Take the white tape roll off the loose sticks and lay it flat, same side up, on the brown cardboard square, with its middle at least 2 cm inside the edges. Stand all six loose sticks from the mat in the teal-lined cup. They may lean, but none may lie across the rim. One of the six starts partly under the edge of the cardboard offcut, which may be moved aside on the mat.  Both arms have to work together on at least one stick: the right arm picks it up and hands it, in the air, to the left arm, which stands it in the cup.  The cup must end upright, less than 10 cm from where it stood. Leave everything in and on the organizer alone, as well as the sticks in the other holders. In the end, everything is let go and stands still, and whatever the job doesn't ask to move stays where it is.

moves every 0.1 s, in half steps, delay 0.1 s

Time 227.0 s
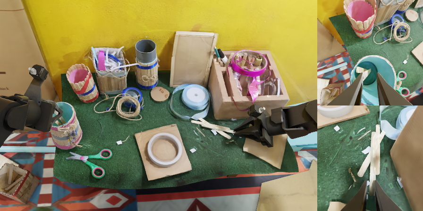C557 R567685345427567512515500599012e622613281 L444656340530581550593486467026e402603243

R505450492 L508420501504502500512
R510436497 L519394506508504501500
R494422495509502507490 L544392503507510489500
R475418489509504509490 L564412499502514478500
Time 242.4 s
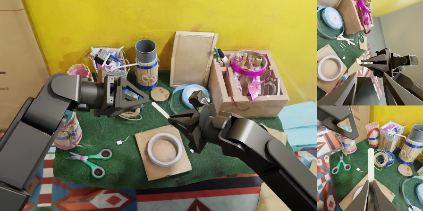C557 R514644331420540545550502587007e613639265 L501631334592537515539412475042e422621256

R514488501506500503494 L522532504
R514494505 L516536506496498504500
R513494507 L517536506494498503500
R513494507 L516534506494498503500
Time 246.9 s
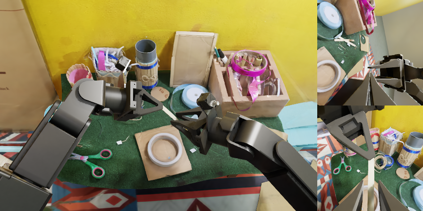C557 R516642331420538546550500587024e616639263 L510637336591539515542412477000e428623260

hold
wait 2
R519492492 L473488511
R538486482 L449474523
R538486484 L453476527
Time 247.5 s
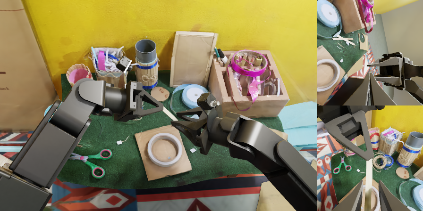C557 R518641330420538546549500587025e618639262 L510636334592538510539412475000e427622260

R551508491496502496500 L432482533505490513500
R559524498493502493500 L423490524508488521500
R562526500495504491500 L434492519510490521500
R559534508493504491500 L439482510514494524500
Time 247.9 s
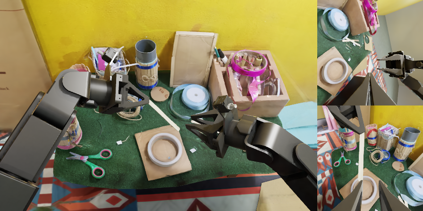C557 R527643329421541546550499586025e624637259 L499634338588544516547416475000e424618259

R555542512491502491500 L441480504515496528500
R556544518491504489500 L450470497516500524500
R566550523491506489500 L442466498518498524500
R564548519491506489500 L442472496517498528500
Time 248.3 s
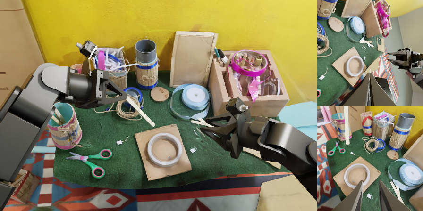C557 R536649331424548545550499586025e629634257 L487634340579557524561426473000e417613257

R560546518491506489500 L452472493515500526500
R560548518491506489500 L448468497515500526500
R562548519491506491500 L446470496517500526500
R558544518491504491500 L450472497516500524500e474476481
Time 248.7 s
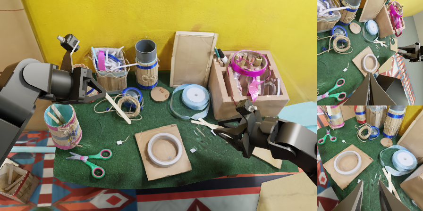C557 R546656334429555544552499585025e633631256 L475632340567567531574440470000e411607253

R564546521491506489500 L446472496515498526500
R564544523491506489500e510490499 L448468499517498526500
R558538522493506489500 L450464497516500524500
R548540523495506489500 L444468496516500524500
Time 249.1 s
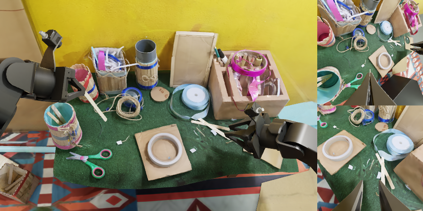C557 R556666336433562542553501585025e636629256 L463630340554575538584456468000e407603250

R540536520497504492500 L452476497515500526500
R534532520497504494500 L460476496514500522500
R527524515496504496500 L476474498510502515500
R513524511 L480476498509502513500
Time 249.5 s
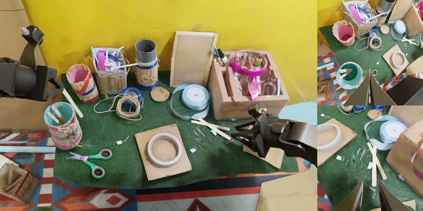C557 R563672339437566542556500583025e636628256 L451628340541580544590472468000e403599246

R505522511 L484478498509502513500
R503520508 L482478498509500513500
R499518506 L486478497509502511500
R491514505 L492478497509504509500
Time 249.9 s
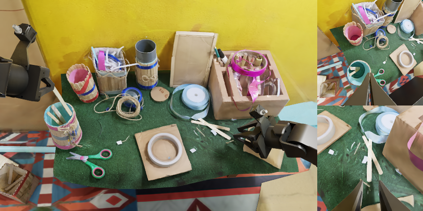C557 R565676340439567542557500582025e635628257 L447628340536581547592478468000e401597245

R491514505 L492480497507502509500
R493512507 L490480497507502509500
R495514508 L490478499509502509500
R495508506 L496480498507502507500
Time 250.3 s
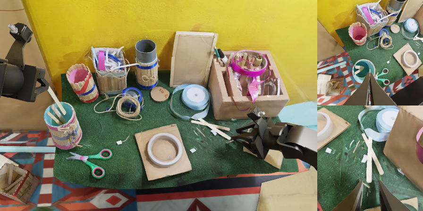C557 R565679341439567542557500583025e634629257 L444627340531581549593483469000e401596244

R494504503 L504480496506504505500
R494498503 L508480499504504502500
R494498503 L508482499504504502500
R494498503 L506482499504502502500
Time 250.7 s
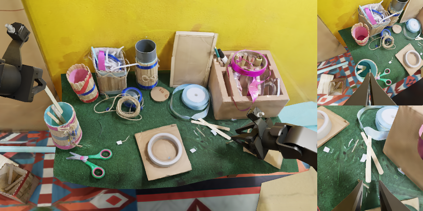C557 R565680341439567542557500582025e634629258 L444626340531581549593484468000e400596243

R494498503 L508484499
R494500503 L506486499
L502492500
hold
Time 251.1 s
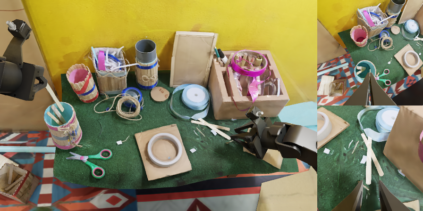C557 R564679341438566542556500583025e634629258 L445625340531581550593485467000e400595244

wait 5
R498502496502502500500 L500530498
R495504493502504500500 L500560498
R491506487 L499582492
R481514490 L495602487492500499500
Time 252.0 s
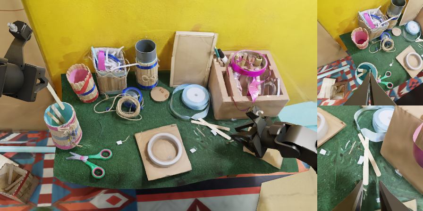C557 R564680342440566544558499581025e633630258 L445627341530579553593487466000e400596243

R474518499 L491598493494498499500
R473516505 L486592497494496499500
R487512505 L478576500490492499500
R501508506 L474572501490490499500
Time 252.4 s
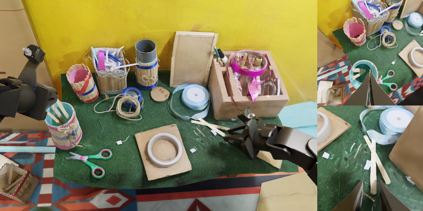C557 R559682341438566543557500582025e630632259 L447640338531579552592488463000e401601242

R506510505 L479566504492492499500
R504512500 L480572500490492499500
R500512498 L480568500490492499500e512532499
R498510498 L478560502492492499500e510530499
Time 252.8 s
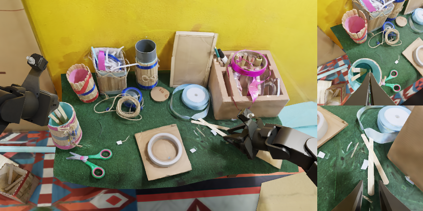C557 R560683342439566544558499582025e630632259 L446645339531580552592489463000e401602242

R498510498 L482554502492490495500
R500508498 L475544505494490497500
R500508498 L476544503494492497500
R500508498 L476548501494492497500
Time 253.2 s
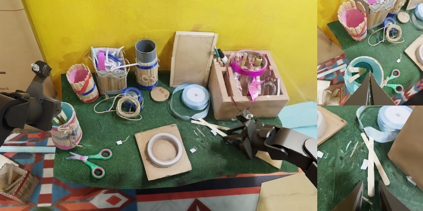C557 R560685343439566544558499582025e629632259 L447650338531580552592488462000e402605241

R500508498 L478548502492490499500
R500508498 L478542502492490499500
R500508496 L480534502492492497500
R500508496 L478534500492492499500
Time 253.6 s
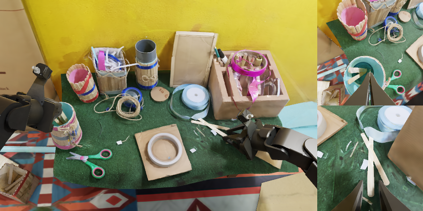C557 R560685343439566544558499582025e629632259 L447652339531580552592488463000e403606241

R500508496 L476534501492492499500
R500508496 L480532502494492497500
R500508496 L484526500494494497500
R500506496 L492514499
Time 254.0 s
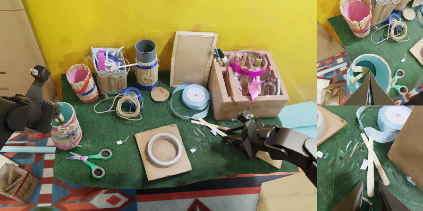C557 R560685343438565544557499582025e629632259 L444656338530581550593487466000e403606242

R498506496 L496500504
R498506496
R498506496
R498506496
R498506496
R498506496498502498475 L500500502500500500522
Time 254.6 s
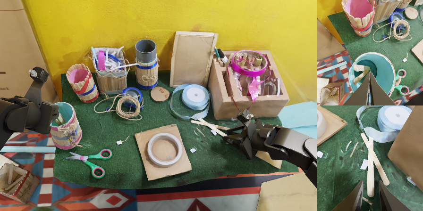C557 R560685343438565544557499582025e629632260 L444656339530581550593486466000e403607242

R498506496498502498475 L500500500500500500522
R500506496498500500488 L500498500500500500517
R505504494498500500494
R504504496498502500494
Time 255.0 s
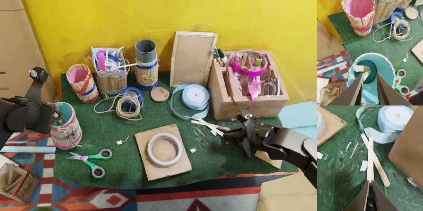C557 R559685343439566544558499581007e629632260 L444656339530581550593486466022e403607242

R504504496498500500494
R505504494
R504504496
R504504496
R504504496
R506504497
R504504496
R504504496
R502504496
R502504496
R504484496 L502476500502500500520
R505466494 L502450500502500500520
R503452492 L514422501504502500512
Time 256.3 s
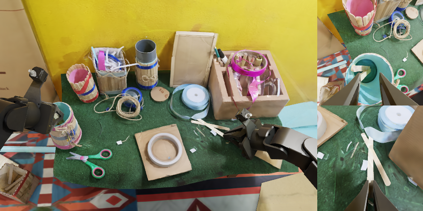C557 R559684342440568542558501581007e630632259 L443656338529583548594485469040e403606242

R505442490506500503494 L522396504508504501500
R489428487508500503494 L546404501505510488500
R476414483508498505494 L563428496500512478500
R458420482514494516494 L573458494493512473500
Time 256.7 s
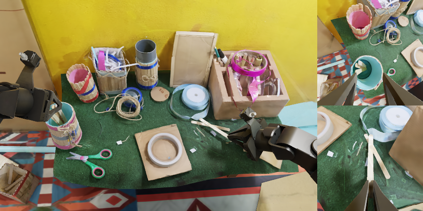C557 R559676338441569541559502581007e633631256 L445642338535581546592477470042e402604243

R455430487520492522494 L587464493491512469500
R454444481518494522494 L597468498493512467500
R446442480516496522494 L591472495491512467500e530534523
R455450485512496515494 L555482496494508481500e519526512
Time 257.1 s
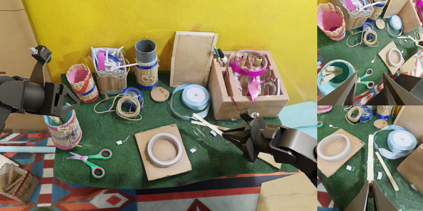C557 R552667335432557546557502582007e633633254 L460637337556575536583454467042e405606245

R449446487514494516494 L555490496494506479500
R439440486516494520494 L564498487487506472500
R449450485512494515494 L549500491492504481500
R446450482514494516494e477526492 L555502494490506479500
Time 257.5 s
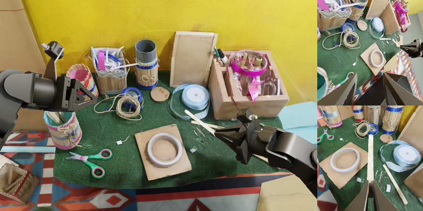C557 R545662332426549547554502584007e632635252 L469634336567567531574442467042e408610248

R443444484516496520494e475528489 L559496490487506472500
R449450485512496519494 L545502497490504481500
R448446482512494517494 L549508495488504479500
R447442484516496518494 L551504495483502472500
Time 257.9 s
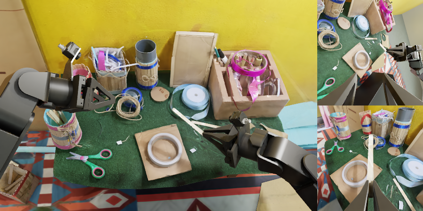C557 R536656329421540547552502585007e628639251 L480631334578558524562429467042e413614251

R455452485512496515494 L536510500488500481500
R452452481510496515494 L542510498488502479500
R457450486512498515494 L542508498485502472500
R465456486513496513494 L556520504486502478500e533524515
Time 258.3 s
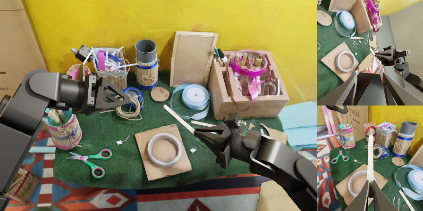C557 R528650327418530549551501586007e624642251 L490629333589543517546415473042e418618253

R477468490507496509494 L568530505491502489500e536522522
R496480500506500503494 L560530504494500497500
R498482500 L540522504
R498482500506500503494 L532526501
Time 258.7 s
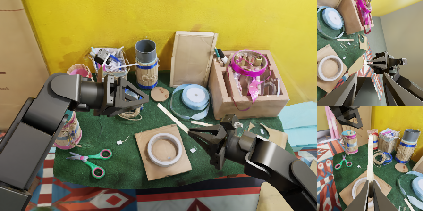C557 R526648326417527548550501586007e623643251 L500630334592537515540412475042e423622256

R498482498 L526530503
R500484500 L530530501
R500490500 L528532503
R500496502 L520532502
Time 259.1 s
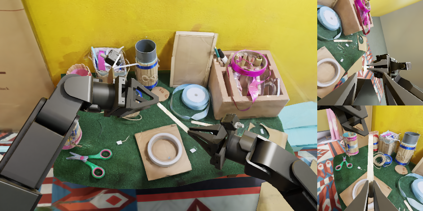C557 R525646325416525548550500587007e623643251 L506632335592537515540412474042e426623258

L516530502
L514528501
L516528502
L518528502
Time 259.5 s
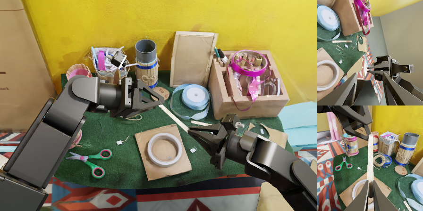C557 R525646325416525548550500587007e623643251 L508633335592537515540412475042e428624259

L512526501
L506524501
L502524500
L500524500
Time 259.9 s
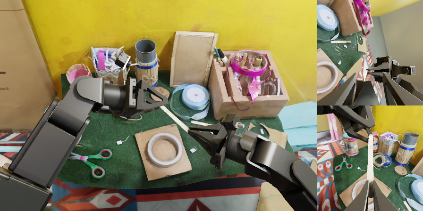C557 R525646325416525548550500587007e623643251 L510634336592537515540412475042e429624259

L502522500
L502522500
L502518498
L502510498
hold
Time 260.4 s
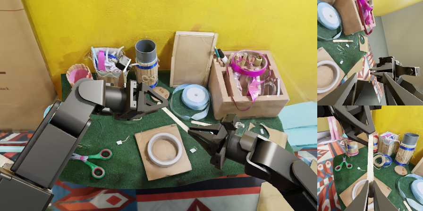C557 R525646325416525548550500587007e623643251 L510637335591538515541412476042e429625259

hold
hold
hold
L500500500500500500460
L500500500500500500460
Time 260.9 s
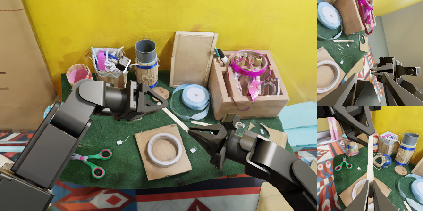C557 R525646325416525548550500587007e623643251 L510637335591538515541412476035e429625259

L500498500500500500473
L500500500500500500494
hold
hold
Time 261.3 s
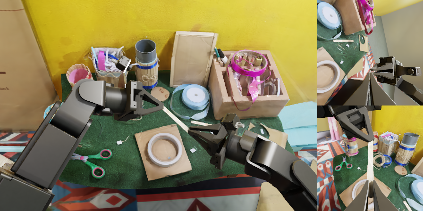C557 R525646325416525549550499587007e623643251 L510637335591538515541412476000e429625259

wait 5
R500498500500500500540
R500500500500500500540
R500500500500500500535
R500500500500500500514
hold
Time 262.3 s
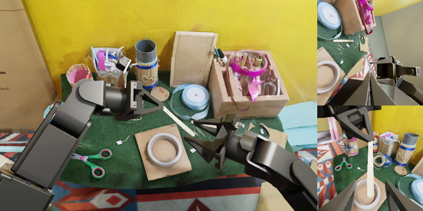C557 R525646325416525549550499587047e623643251 L510637335591538515541412476000e429625259

hold
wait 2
R519496490 L475486511
R538492480 L450474521
R534494479 L453472525
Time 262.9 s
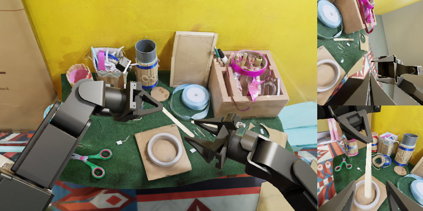C557 R527645325416524549550499586048e624643250 L509638335591539513541412477000e429624259

R547514491497496494500 L439464526511494513500
R554522500493492491500 L428462519516494524500
R551520509495498489500 L444466512514496520500
R553530530495500487500 L452462501516498518500
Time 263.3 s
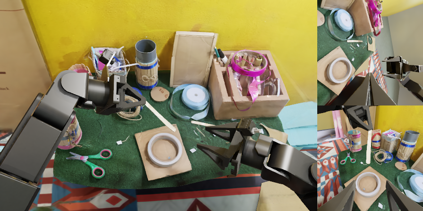C557 R535647322415528545546499589048e630639248 L497637339587547518550416477000e424620259

R545534533495492487500 L456464493518502524500
R546534537493496487500 L467454489520504522500
R558544540492498483500 L452442493524502525500
R555550532490494483500 L451446491523504527500
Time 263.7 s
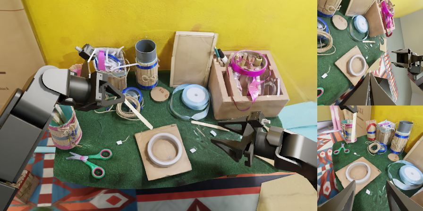C557 R543651327416535541543497590048e634634251 L485637340578558524563426476000e418615256

R551544533491496487500 L463450490520504522500
R557540536493496487500 L461450492520504522500
R559548534492494483500 L457452489521504526500
R555544536492498483500 L463452490520504524500
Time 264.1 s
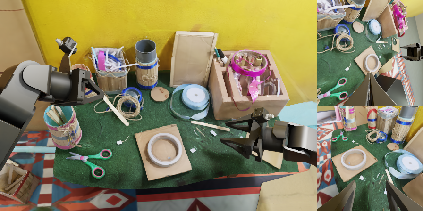C557 R551659332416544533536499593048e636629255 L473634340566569531575440472000e412609253

R555542536492498483500 L457450489520504524500
R553548532492492481500 L457452489521504528500
R545540531494496483500 L467454489518506524500
R531536531495502489500 L467454491518506522500
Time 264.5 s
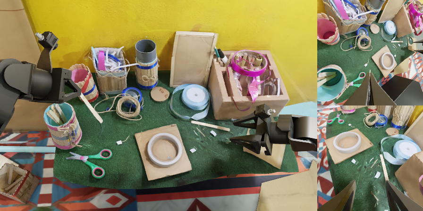C557 R562668338422556527532499595048e635624262 L459632340550577539586458471000e406603249

R518538522496500496500 L473456493520506522500
R510538519 L475458489516506520500
R502526516496500498500 L485458490514506516500
R497522512 L495458493515506514500
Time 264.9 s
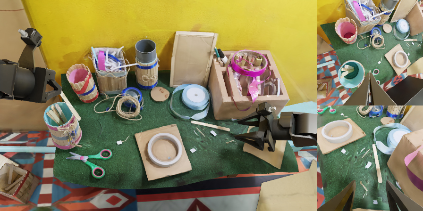C557 R565673341423558526531499595048e633623265 L450630340540581543591471471000e403600246

R493518513 L501462492513508511500
R491520509 L501462492511508509500
R493518507 L501462494511506509500
R495516508 L505464494511506509500
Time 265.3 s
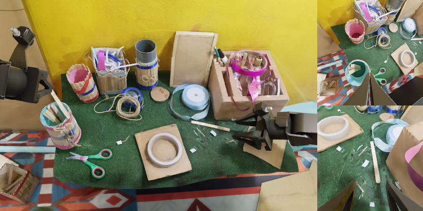C557 R564676343423558526531499595048e630623268 L446629340534582546593478470000e401598245

R495512510 L507464495511506509500
R491512509 L509464495511508507500
R491512507 L507462495511508507500
R492510503 L509464495511506507500
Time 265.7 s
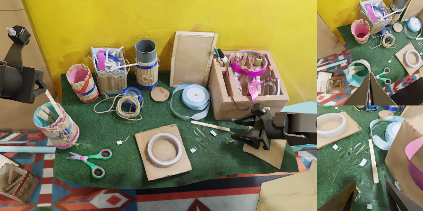C557 R564679344423558526531499595048e629623269 L443629340530583548594482471000e401597244

R494504501 L517464494510508503500
R496502502 L525466493508510501500
R496500502 L525468495508508501500
R496500502 L523468494508508501500
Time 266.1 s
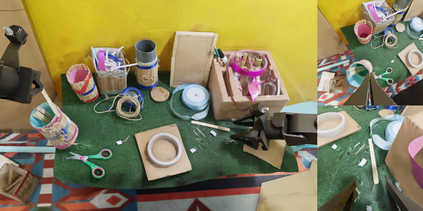C557 R564680345423558526532499595048e628623270 L442629340529583549594484471000e400596243

R494500501 L525468495508510501500
R494500501 L517474496506506501500
R496502500 L508486497
L504494496
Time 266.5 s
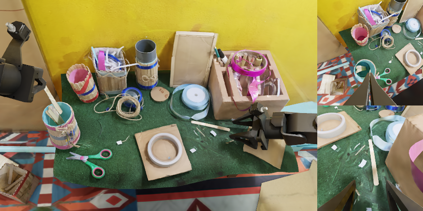C557 R563679345423558526531499595048e628623270 L444625339530581550593486467000e400596243

L502496498
hold
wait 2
R500502498500502500500 L500528502
R500504498500506500500 L500558502
